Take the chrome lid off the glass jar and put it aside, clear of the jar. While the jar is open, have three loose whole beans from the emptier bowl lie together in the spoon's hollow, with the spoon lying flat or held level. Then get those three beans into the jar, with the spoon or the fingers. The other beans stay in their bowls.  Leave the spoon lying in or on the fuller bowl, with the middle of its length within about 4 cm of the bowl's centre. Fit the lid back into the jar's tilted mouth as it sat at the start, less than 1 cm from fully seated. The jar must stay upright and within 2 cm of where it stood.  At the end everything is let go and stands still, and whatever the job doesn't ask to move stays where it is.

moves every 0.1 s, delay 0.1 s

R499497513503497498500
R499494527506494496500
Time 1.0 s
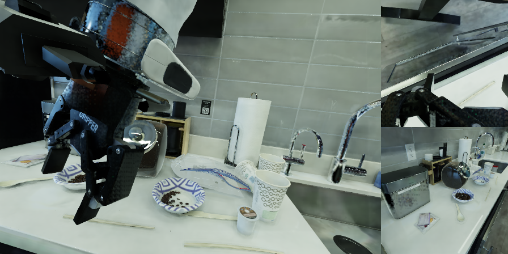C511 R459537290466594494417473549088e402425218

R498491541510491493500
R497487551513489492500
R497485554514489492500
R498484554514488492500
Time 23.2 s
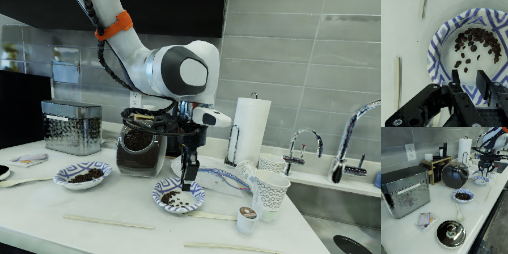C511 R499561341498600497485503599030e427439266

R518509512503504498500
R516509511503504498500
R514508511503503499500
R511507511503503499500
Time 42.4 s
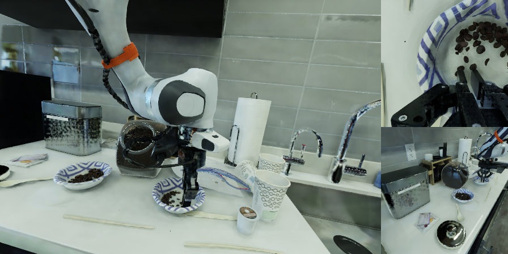C511 R501575342500600499486501599015e431444272

R501506503
R500506501
R500506501
R500506501
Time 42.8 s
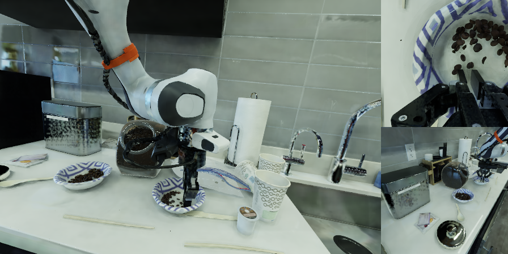C511 R501575343501600500487500599015e431444272

R500500500
R499494499
R502487500499499501505
R505480502499499501505
R505481502
R503483500
R501486497
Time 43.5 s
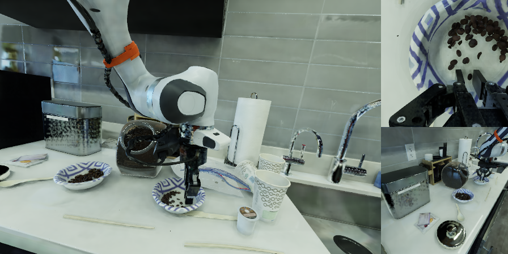C511 R502573345501600501487499599020e431444272

R500489495
R500489494
R501490495
R501492495
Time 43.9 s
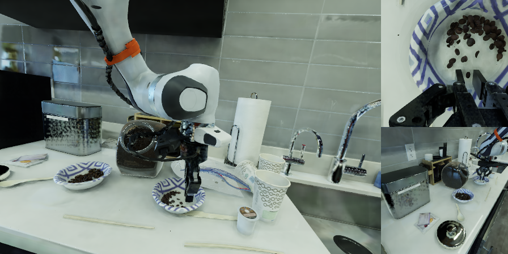C511 R502571345500600501487499599020e430444272

R501496496
R501500497
R501502498
R501503499
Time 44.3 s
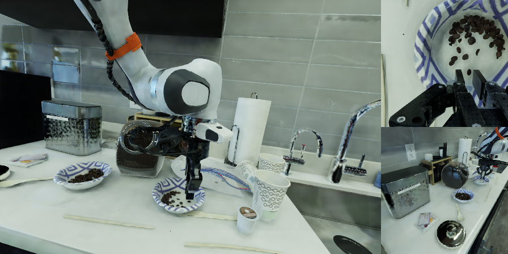C511 R502569344499600500487500599020e430443271

R501503499
R501503499
R501503499
R500503500
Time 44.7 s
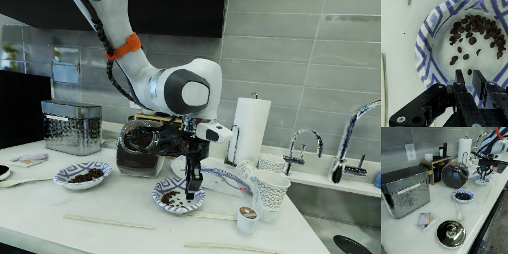C511 R502569344500600500486500599020e430443271

R500503500
R500502500
hold
hold
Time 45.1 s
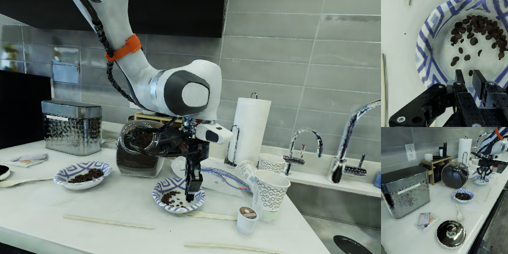C511 R502570344499600499486501599020e430443271

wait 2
R500503502501499499500
R500506503501497499500
R499508504501496499500
R499509506501496499500
R499510507501495499500
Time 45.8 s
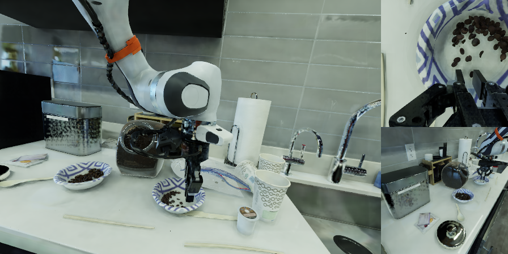C511 R502571343499600499484501599020e430444271

R498510508501495499500
R499508508501496499500
R499505507
R500502507
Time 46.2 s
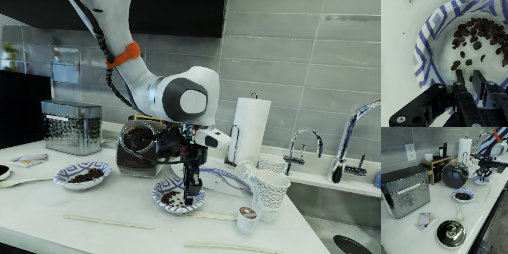C511 R502573344500600498480501598020e431445272

R501501507
R501500507
R501500507
R501500506
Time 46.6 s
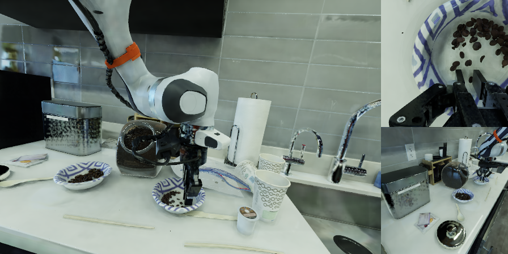C511 R501574344500600499479501598020e431445273

R501501504
R501501502
R502501501
hold
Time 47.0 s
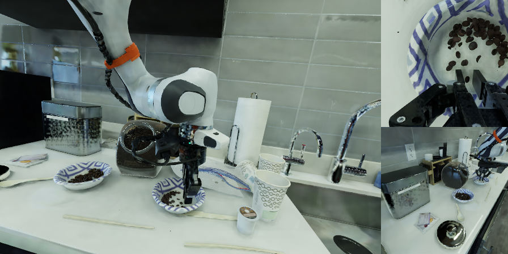C511 R501574345500600500479501598020e431445273

hold
hold
hold
hold
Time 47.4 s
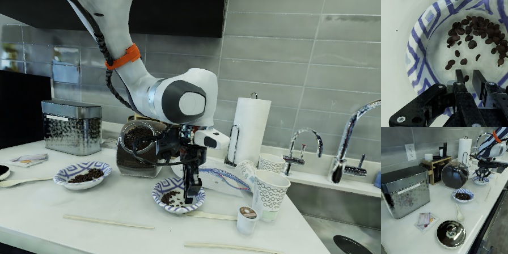C511 R502574346501600500479500598020e431445273

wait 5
R499501500
R499503500
R499504499
R499505499
R500506500
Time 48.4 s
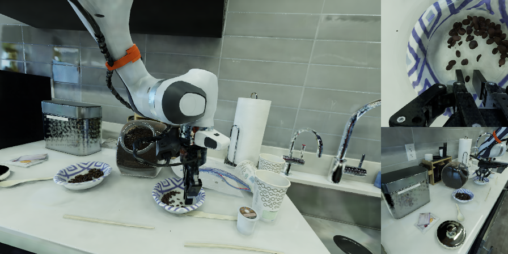C511 R502574345500600499479501598020e431445273

R500506500
R500504501
R501503501
R501503501
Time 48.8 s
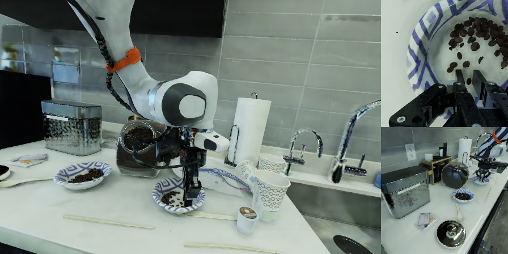C511 R502575345500600499479501598020e432446274

R501503501
R501503501
R500503501
R500503501
R500503500
R499502500
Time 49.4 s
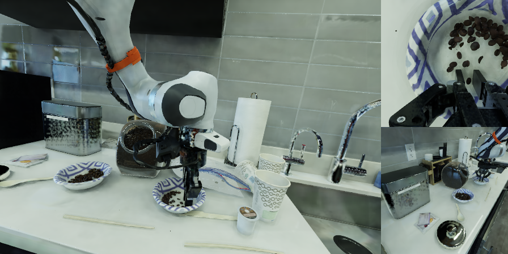C511 R502575345501600499479501598020e432446274

R499502500
R499502499
R499501499
R499501499500501501480
R499501499500501501480
R499502498500501501484
R499502498500501501494
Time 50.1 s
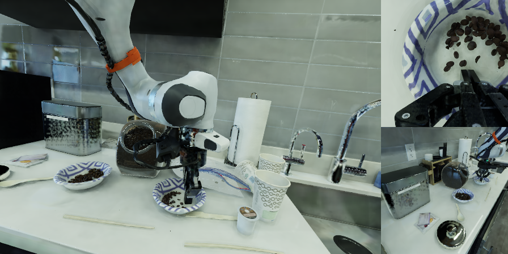C511 R502575346501600500479500598005e432446274

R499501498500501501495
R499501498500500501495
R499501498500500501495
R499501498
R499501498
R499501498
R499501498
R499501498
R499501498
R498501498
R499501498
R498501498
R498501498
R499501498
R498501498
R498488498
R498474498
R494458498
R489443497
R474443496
